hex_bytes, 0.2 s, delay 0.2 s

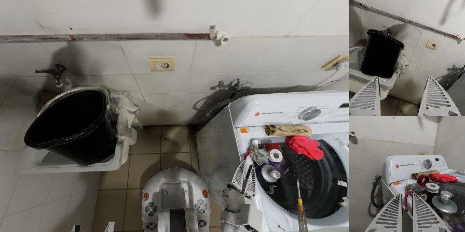R 299 519 -13, 51 22 83, 85 -1 -52, 26. L -243 470 -186, -6 36 93, 94 -29 17, 119. Camera 560, 1 93 36, 100 -1 0

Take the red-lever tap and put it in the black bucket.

7EC7F27DE7C5814817C5B800800800800800800021
